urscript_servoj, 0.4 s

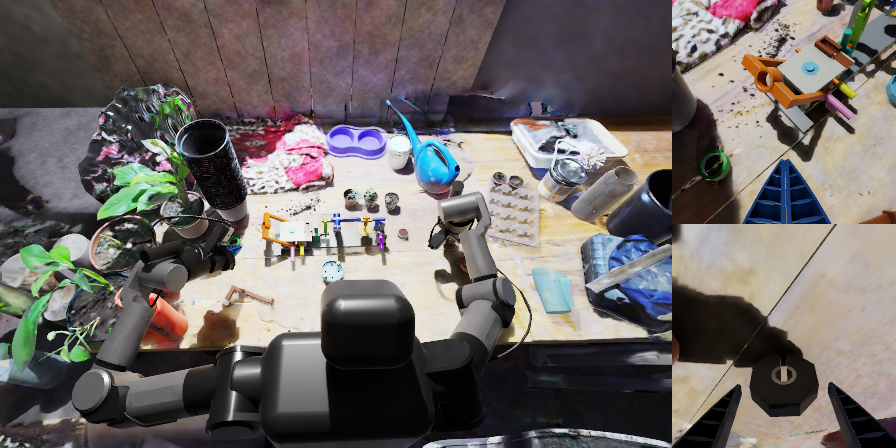R joints -54 -49 17 -65 -39 94 149, 510 -412 47, 17 -20 -96, 78 62 1, 67. L joints 9 78 19 -116 101 51 117, 409 310 172, 60 -47 -65, -62 -78 -1, 0. Camera -89 27 1154, 51 -2 -86, -3 -100 1
servoj([-0.9363, -0.8542, 0.2989, -1.1332, -0.6871, 1.6469, 2.6028]) # right
rq_move(86) # right
servoj([0.1552, 1.3581, 0.3272, -2.0261, 1.7713, 0.8849, 2.0468]) # left
rq_move(255) # left

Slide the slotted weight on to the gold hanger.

servoj([-0.9229, -0.7845, 0.2241, -1.0670, -0.5878, 1.6248, 2.5458]) # right
rq_move(185) # right
